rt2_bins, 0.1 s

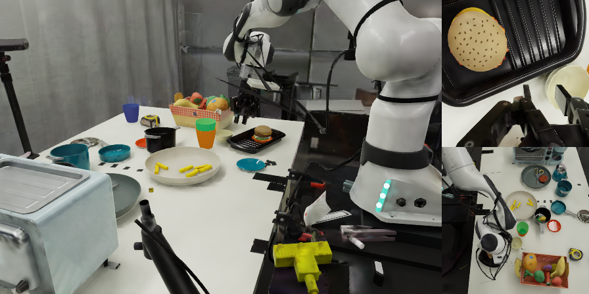R 484 -500 81, 14 22 -96, 61 75 26, 37. Camera 118 756 503, 31 -87 -38, -94 -34 0

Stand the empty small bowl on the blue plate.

0 130 129 127 129 127 126 149
